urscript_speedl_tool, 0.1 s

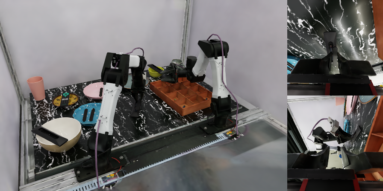R 111 553 1161, -100 1 -8, 1 100 -2, 40. L -26 658 1073, 8 96 26, 99 -5 -12, 16. Camera 705, 0 51 86, 100 0 0

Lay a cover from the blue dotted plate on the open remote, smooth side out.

speedl(in_tool([0.000, 0.000, 0.000, 0.00, 0.00, 0.00]), a=5) # right
rq_move(134) # right
speedl(in_tool([-0.004, 0.000, 0.017, 0.00, 0.00, 0.00]), a=5) # left
rq_move(251) # left
